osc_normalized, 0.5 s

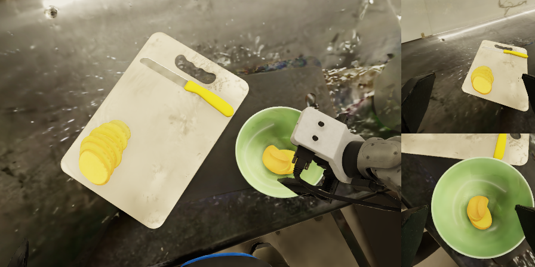R 232 -132 137, 30 54 -78, 84 -54 -5, 81. L 163 271 235, 87 -39 -30, -39 -92 5, 82. Camera 102 24 842, 25 -3 -97, -13 -99 0

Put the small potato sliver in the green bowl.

done
